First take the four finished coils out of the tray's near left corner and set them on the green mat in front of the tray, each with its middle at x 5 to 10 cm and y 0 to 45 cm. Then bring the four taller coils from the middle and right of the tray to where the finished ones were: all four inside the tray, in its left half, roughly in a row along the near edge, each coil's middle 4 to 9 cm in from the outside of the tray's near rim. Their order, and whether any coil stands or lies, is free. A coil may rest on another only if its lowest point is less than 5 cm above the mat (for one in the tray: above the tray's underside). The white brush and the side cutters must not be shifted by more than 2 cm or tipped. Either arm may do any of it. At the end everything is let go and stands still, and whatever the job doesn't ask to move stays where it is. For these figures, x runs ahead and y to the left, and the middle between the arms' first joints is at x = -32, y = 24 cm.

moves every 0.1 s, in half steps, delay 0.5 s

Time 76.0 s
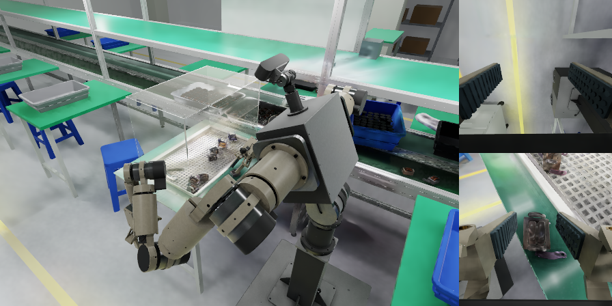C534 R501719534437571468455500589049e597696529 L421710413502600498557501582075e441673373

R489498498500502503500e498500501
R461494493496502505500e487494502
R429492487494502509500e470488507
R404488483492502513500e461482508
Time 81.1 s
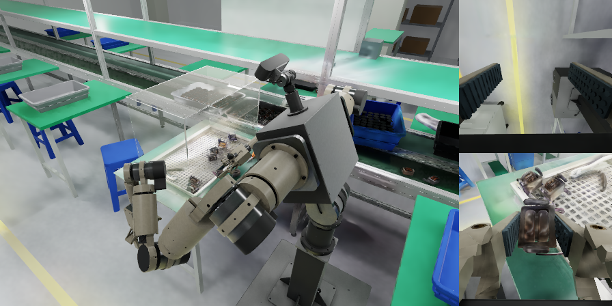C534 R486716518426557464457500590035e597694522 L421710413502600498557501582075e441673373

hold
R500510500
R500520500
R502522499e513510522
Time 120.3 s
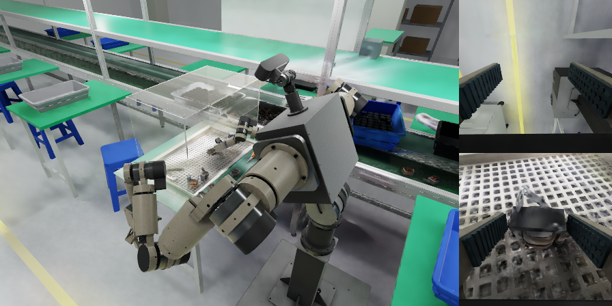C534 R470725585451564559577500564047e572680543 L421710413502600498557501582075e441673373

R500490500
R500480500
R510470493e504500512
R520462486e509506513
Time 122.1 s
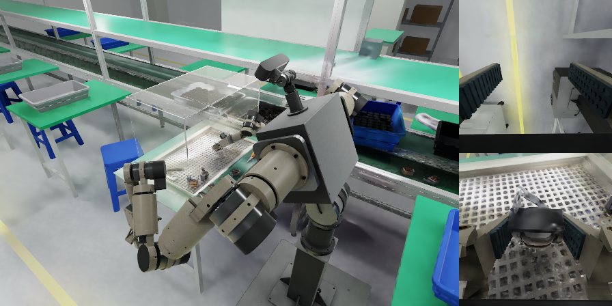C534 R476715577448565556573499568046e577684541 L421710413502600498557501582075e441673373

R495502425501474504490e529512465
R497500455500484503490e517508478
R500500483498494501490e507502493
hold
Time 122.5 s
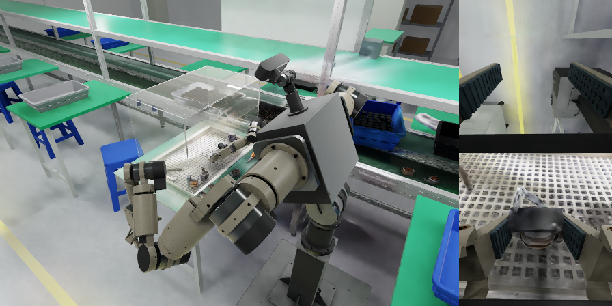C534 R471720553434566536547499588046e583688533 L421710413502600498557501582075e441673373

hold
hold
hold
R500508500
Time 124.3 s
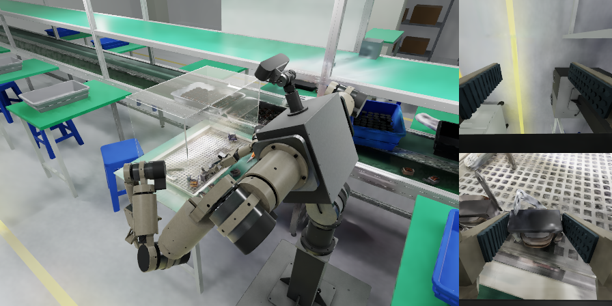C534 R471724543428564527535500594056e589691531 L421710413502600498557501582075e441673373

R536452484
R522470489500500500518
R508486497500500500518
R503494498500500500513e498500514
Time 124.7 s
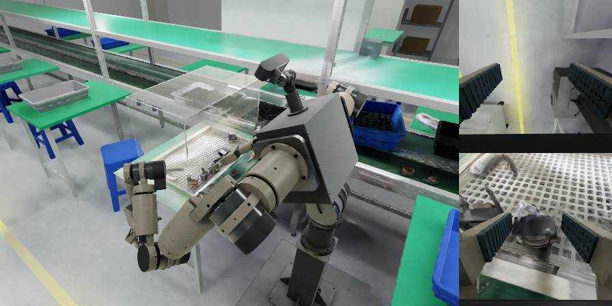C534 R473717542428564527535500594057e588691532 L421710413502600498557501582075e441673373

Re498500514
hold
hold
hold
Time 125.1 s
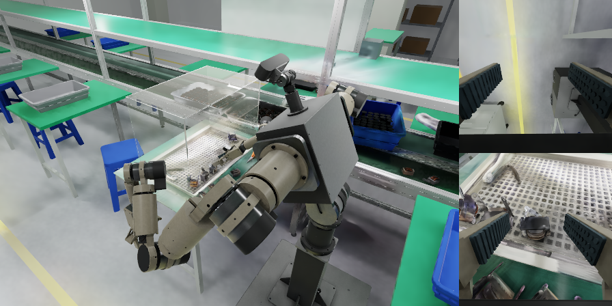C534 R477710540428564527535500594072e589691532 L421710413502600498557501582075e441673373

R500502524500508500500e497498502
R502506585500530500500e488494504
R512510654503554500500e476488505
R531508699504572502500e469484505
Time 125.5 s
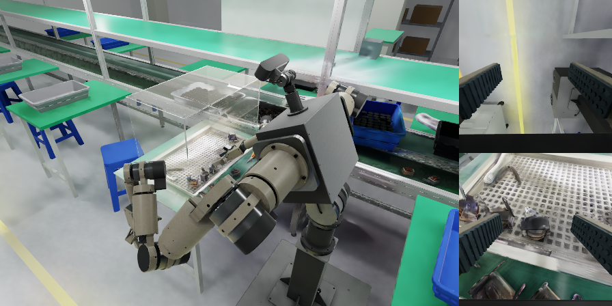C534 R477710540428564527535500594074e588691533 L421710413502600498557501582075e441673373

R556504713503580505500e463480504
R577498701506578505500e462478505
R585494668506570505500e465478506
R574492621506554505500e472482505
R547494570505532504500e482488503
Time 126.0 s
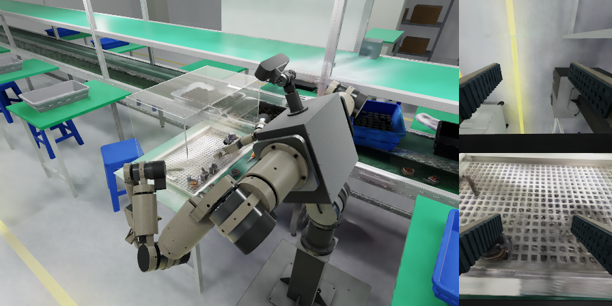C534 R481712571443563553568499574074e584689534 L421710413502600498557501582075e441673373

R517498524503512500500e493494500
R502500503
hold
hold
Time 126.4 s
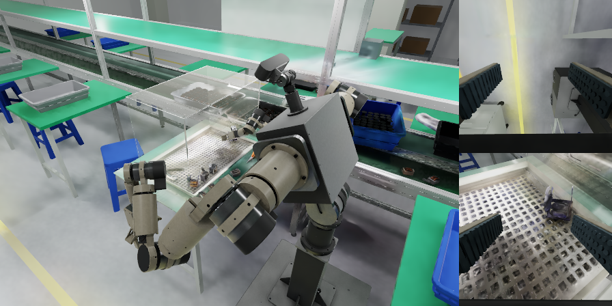C534 R498711607475558578595500530074e578685535 L421710413502600498557501582075e441673373

hold
R499506508
R497514517503500500500
R495518521504500502500
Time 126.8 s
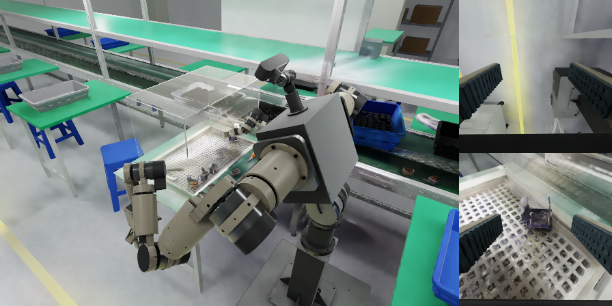C534 R500711610479557579597500525074e577684535 L421710413502600498557501582075e441673373

R495518521504500502500
R498518521506500501500e506504525
R498518521e505502528
R495518521503500500500
R496518518504500502500
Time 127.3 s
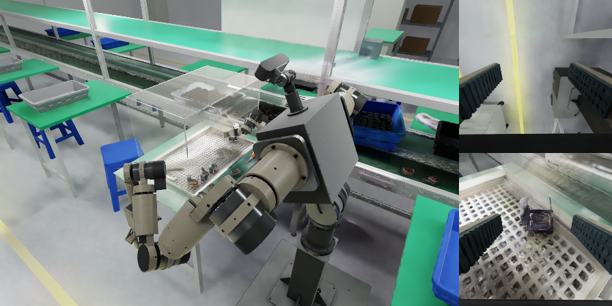C534 R500713613479556580597500525074e577685537 L421710413502600498557501582075e441673373

R496520515
R498524514
R498520511
R499518508
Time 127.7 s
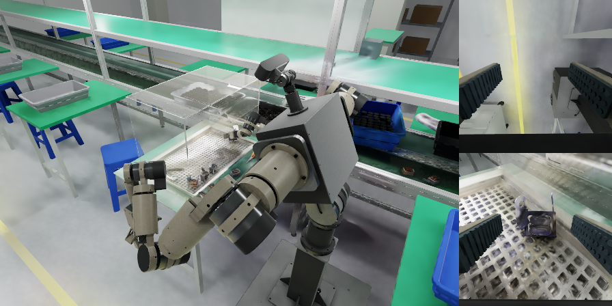C534 R498718618478553582597501525074e578685541 L421710413502600498557501582075e441673373

R499514506
R501510504
R500504503502502499460
R501500502502502499460
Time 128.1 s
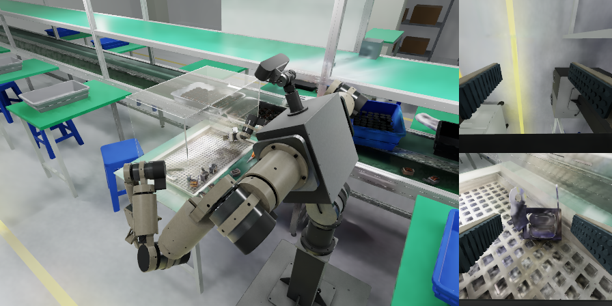C534 R498722620478552582597501526074e578685542 L421710413502600498557501582075e441673373

R500500500500500500460
R500500500500498500460
R500500500500500500460
R500500500500500500460
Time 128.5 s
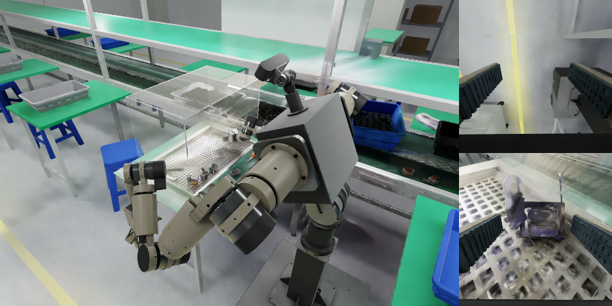C534 R498724621479552583597500525066e578685543 L421710413502600498557501582075e441673373

R500490500
R500480500
R508470494
R515464490
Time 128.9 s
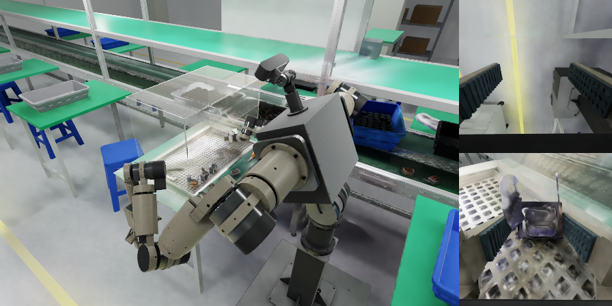C534 R498724621479552583597500525055e578685543 L421710413502600498557501582075e441673373

R523462481
R530462476
R537464473
R542462470
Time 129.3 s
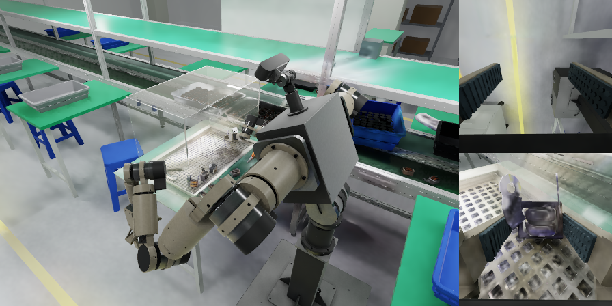C534 R499720621478552583597500525055e579686542 L421710413502600498557501582075e441673373

R523478481
R504496495
hold
hold
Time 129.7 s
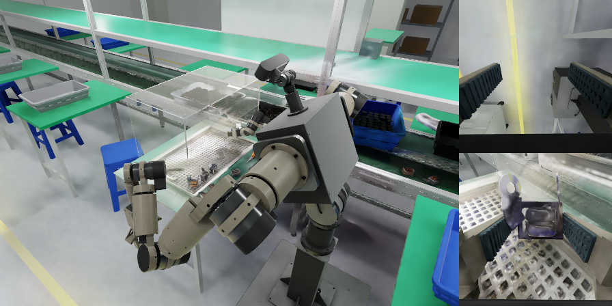C534 R505711616478552583597500525055e582688540 L421710413502600498557501582075e441673373

R494506492499496498490e502502496
R477520467497482495490e512506486
R457534433494466492490e523512474
R445544402491454491490e534516461
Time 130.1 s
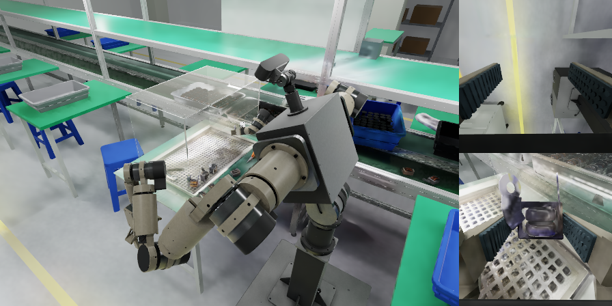C534 R508709614478552583597500525055e585690538 L421710413502600498557501582075e441673373

R438544379493446493490e542516453
R442534364495442496490e547516449
R448518358496442501490e550512447
R456500362499448506490e548508446
R468486376501456509490e546504450
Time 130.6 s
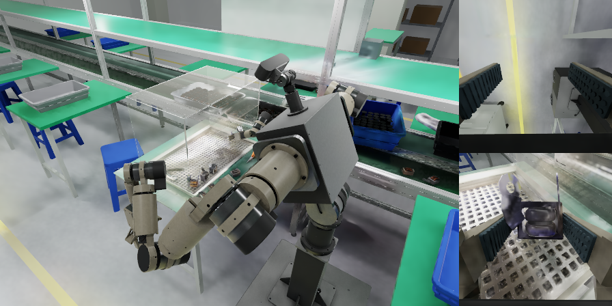C534 R499715600462556573588497548055e589692533 L421710413502600498557501582075e441673373

R480480399503466510490e539500458
R488480428503476510490e531500468
R494486457502486506490e518498480
R500494486e504498492
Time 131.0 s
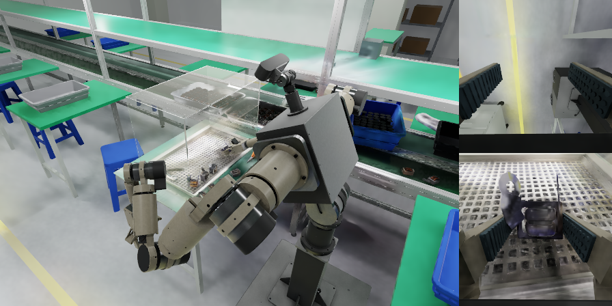C534 R487719570435557550560498580055e599694523 L421710413502600498557501582075e441673373

hold
hold
hold
hold
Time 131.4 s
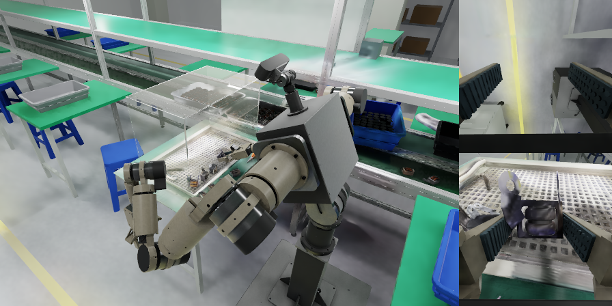C534 R484715554423551537543500590054e605695516 L421710413502600498557501582075e441673373

R500510500
R500518500
R500522500
R500522500e503508522
R500522500e505508524
R498520501
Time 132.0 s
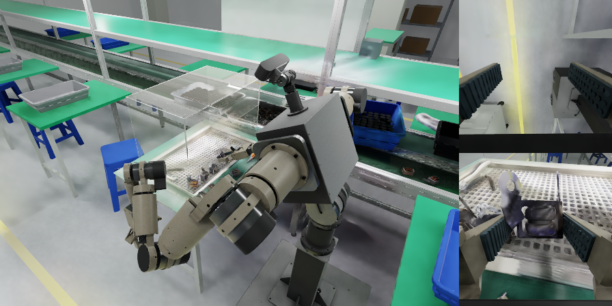C534 R484715554422551537543500590054e606695515 L421710413502600498557501582075e441673373

R500518500
R501516502
R501512502
R500508500
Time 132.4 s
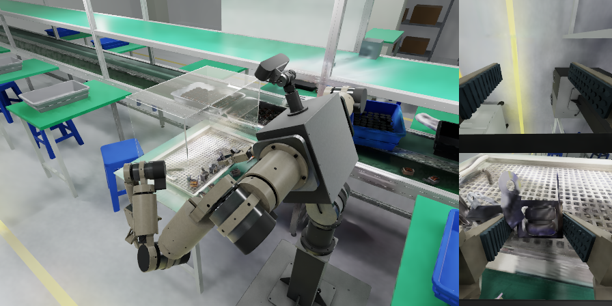C534 R483720554422551537543500590054e607696517 L421710413502600498557501582075e441673373

R500504500497500500514
R500500500497500500512e498502514
R500498500500500500510
R500498500
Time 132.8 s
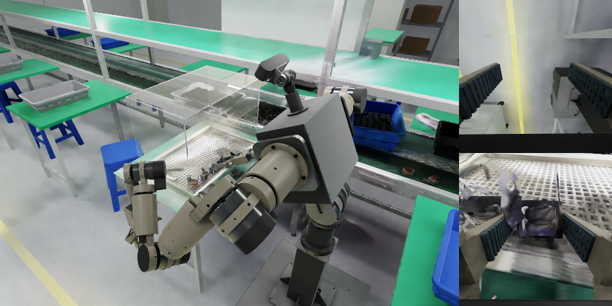C534 R483723554422551537543500590054e608696519 L421710413502600498557501582075e441673373

R500488500
R500480500
R504474499
R509470496
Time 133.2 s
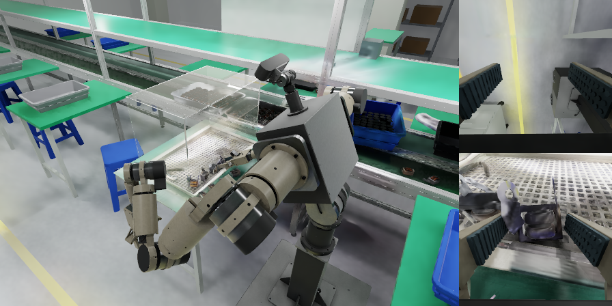C534 R483723554423552536543501590065e608696520 L421710413502600498557501582075e441673373

R517468490
R523468488e512504506
R516480491e507504513
R505488497
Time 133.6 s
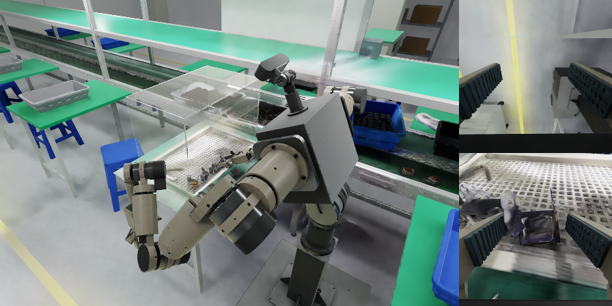C534 R484719554423552536543501590065e608696519 L421710413502600498557501582075e441673373

R502494499
hold
hold
hold
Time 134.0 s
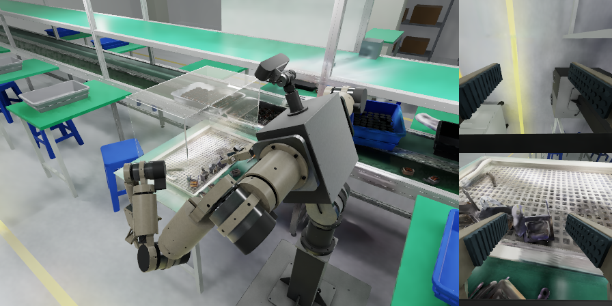C534 R488714552423552536543501590065e609696519 L421710413502600498557501582075e441673373

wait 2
Re496500501
R501498502498502494500e486498505
R501494504495502489500e471496511
R501486504493502487500e460494516
R506484501494502485500e455492520
R508480497491500484500e452488522
R511478492490498483500e449486522
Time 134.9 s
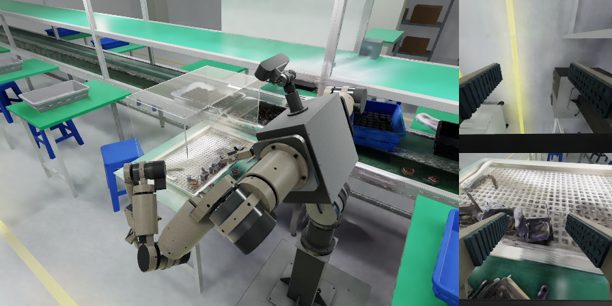C534 R488714552424554536543500590065e607696521 L421710413502600498557501582075e441673373

R515476490493498483500e449482522
R518474487494498485500e454482518
R517476486493498487500e460482516
R513482488495498489500e469486512
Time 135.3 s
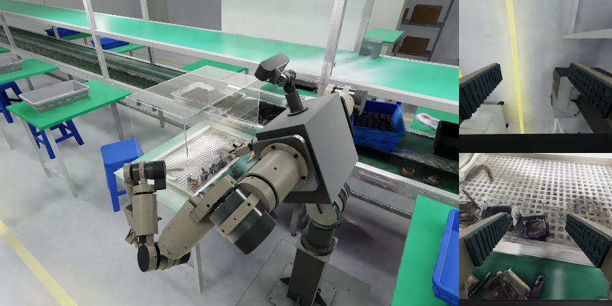C534 R490711552433567533544501590065e597694525 L421710413502600498557501582075e441673373

R508488494498500494500e480490507
R502494499e494496502
hold
hold
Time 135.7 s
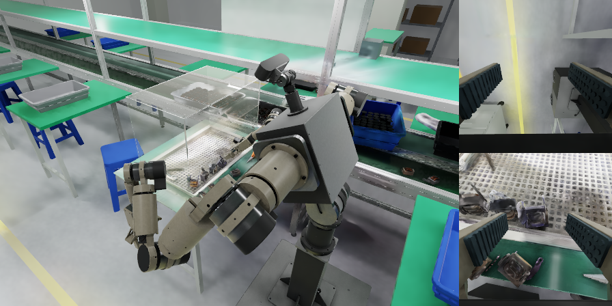C534 R494707549440575528543500590065e589691528 L421710413502600498557501582075e441673373

hold
hold
hold
hold
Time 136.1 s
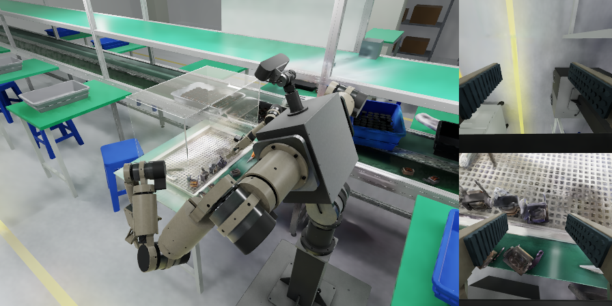C534 R495705548442577528543500590065e586690529 L421710413502600498557501582075e441673373

hold
hold
hold
hold
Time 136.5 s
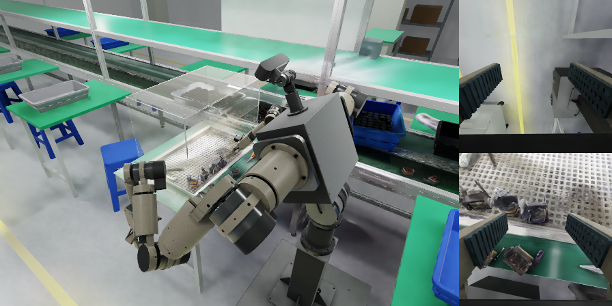C534 R495705548442577528543500590065e586690529 L421710413502600498557501582075e441673373

hold
hold
hold
hold
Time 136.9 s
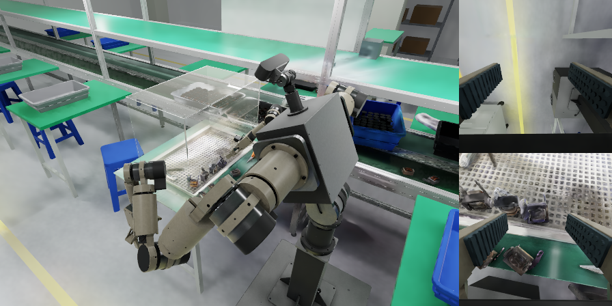C534 R495705548442577528543500590065e586690529 L421710413502600498557501582075e441673373

done
